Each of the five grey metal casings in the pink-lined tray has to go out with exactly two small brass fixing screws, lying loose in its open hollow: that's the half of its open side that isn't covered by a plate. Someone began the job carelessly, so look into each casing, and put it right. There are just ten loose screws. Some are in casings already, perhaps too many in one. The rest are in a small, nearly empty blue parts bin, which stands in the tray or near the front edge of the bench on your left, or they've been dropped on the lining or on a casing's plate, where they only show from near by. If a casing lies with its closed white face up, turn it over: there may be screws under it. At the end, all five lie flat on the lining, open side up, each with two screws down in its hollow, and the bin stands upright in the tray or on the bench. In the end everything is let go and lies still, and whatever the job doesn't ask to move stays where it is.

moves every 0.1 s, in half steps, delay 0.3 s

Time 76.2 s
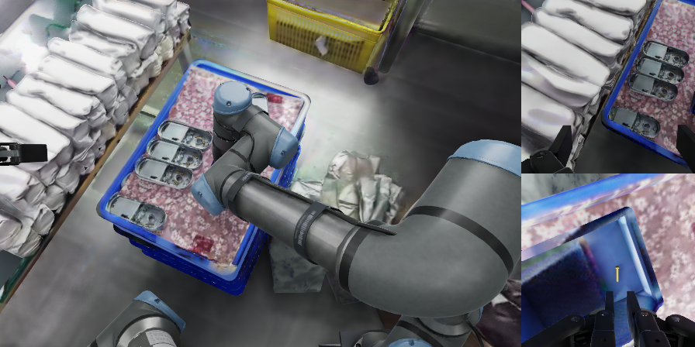C564 R478722349489599487435483426013 L398636324497587548600501504088

R496512498
R496526496
R493558489
R491578485
R489588485
R491582487
R495562491
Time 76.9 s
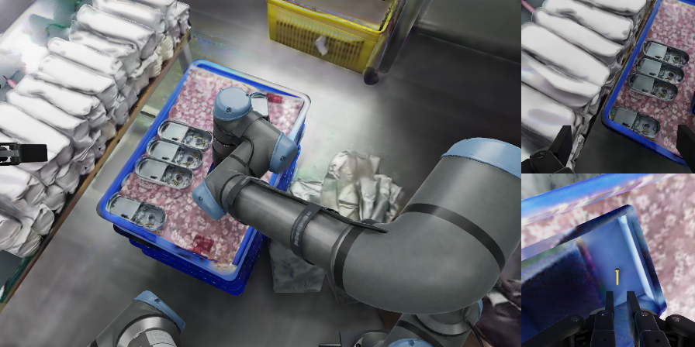C564 R477730348489599487435483426013 L398636324497587548600501504088

R497544494
R498522496
R498512496
R500504498500500500487
R500504500500500500487
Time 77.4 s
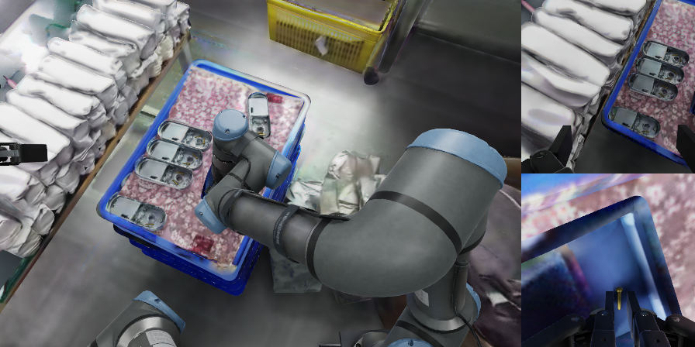C564 R475742346489599487435483426013 L398636324497587548600501504088

R502504500500500500488
hold
hold
hold
R500484498
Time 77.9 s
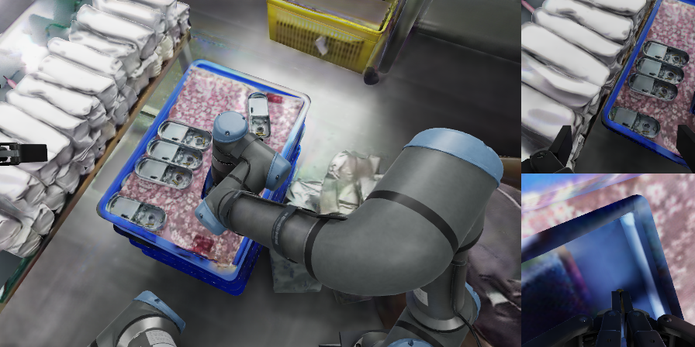C564 R475743346489599487435483426003 L398636324497587548600501504088

R500464498
R500426500
R498400502
R496382502
R496380502
R451428491504496498498
R407480481506494497498
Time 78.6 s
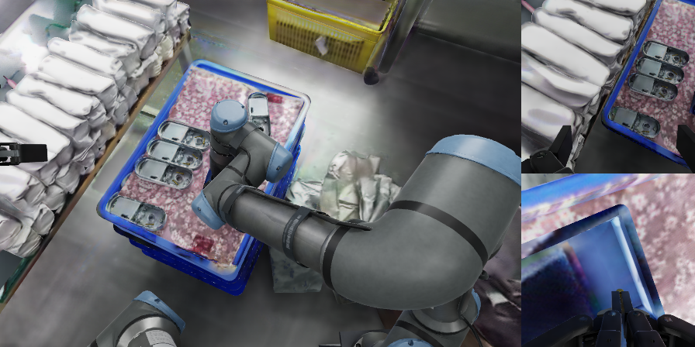C564 R475727346489599487435483426003 L398636324497587548600501504088

R372526471511490493498
R374534471511490493498
R372538471511490491498
R374538471509490493498
R378536472509490493498
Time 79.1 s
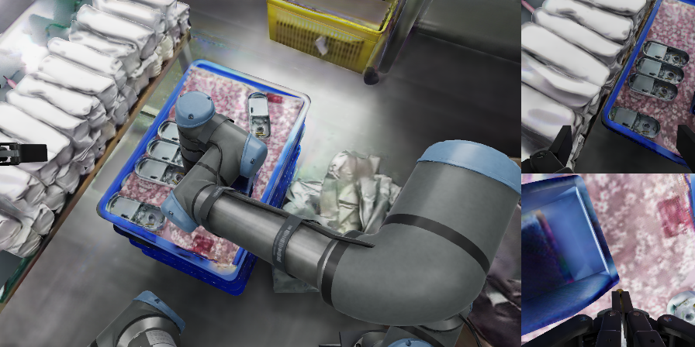C564 R456721342493599492438489422003 L398636324497587548600501504088

R382536472509490493498
R410526479509494495498
R435520485506496497498
R471510493
R484504496
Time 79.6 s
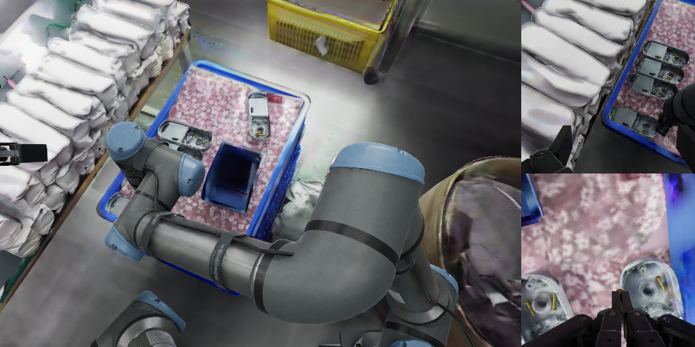C564 R431729336499600498443498418002 L398636324497587548600501504088

hold
R500500500
hold
hold
hold
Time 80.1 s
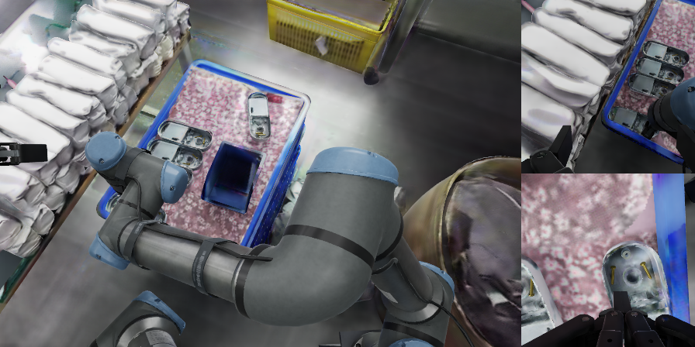C564 R426731335500600500444500417001 L398636324497587548600501504088

R508484503500500500540
R516468506500500500540
R531432513500500500540
R542410518500500500540
R550388523500500500540
R552382523500500500540
R550384523500500502535
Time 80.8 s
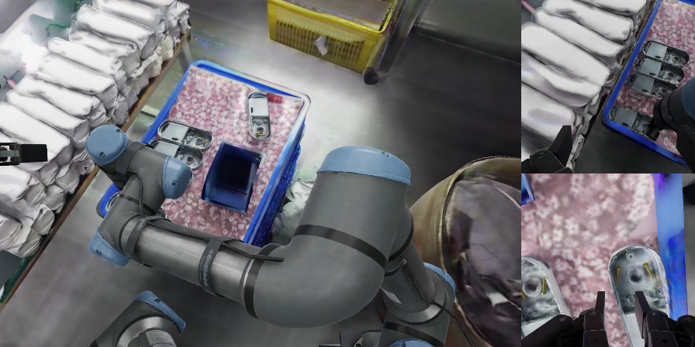C564 R430721336500600500444500417040 L398636324497587548600501504088

R550390521500500502522
R537416516500500502510
R527438513
R513470507
R506484505
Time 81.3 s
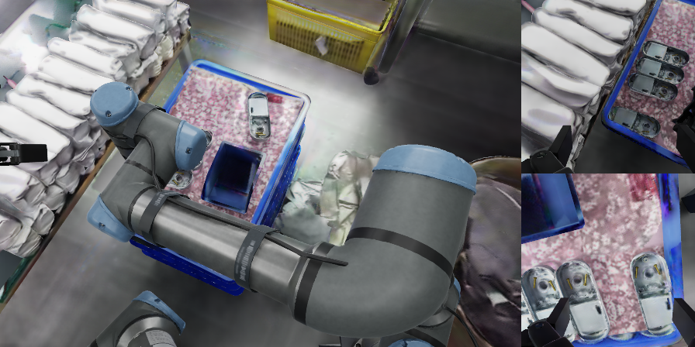C564 R441697341500600500445500417088 L398636324497587548600501504088

R502496500
R500496500
hold
hold
hold
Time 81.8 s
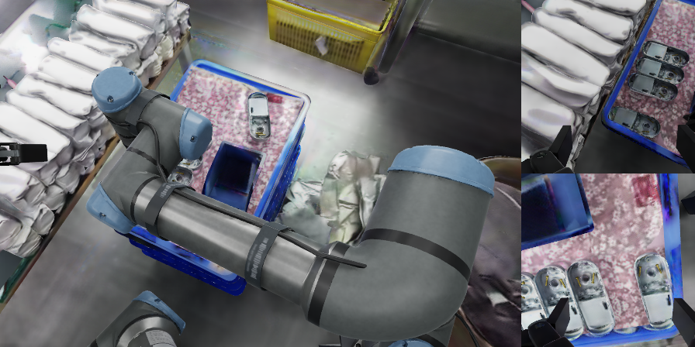C564 R443694342500600500445500417088 L398636324497587548600501504088

hold
hold
hold
hold
hold
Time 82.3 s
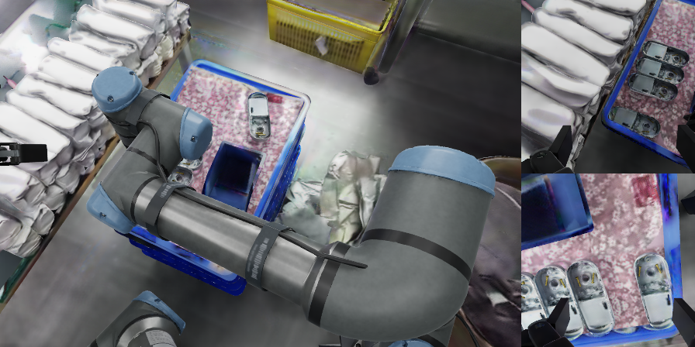C564 R443693342500600500445500417088 L398636324497587548600501504088

hold
hold
hold
hold
hold
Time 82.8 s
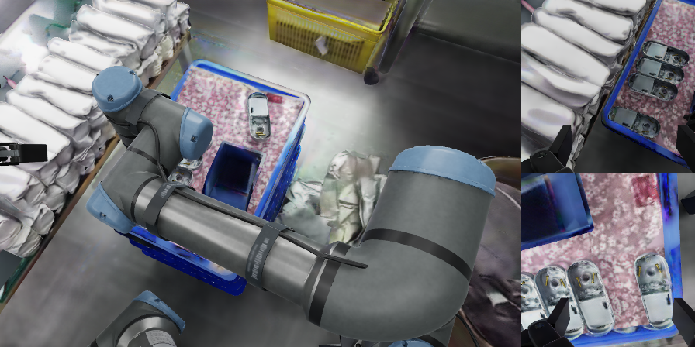C564 R443693342500600500445500417088 L398636324497587548600501504088

done
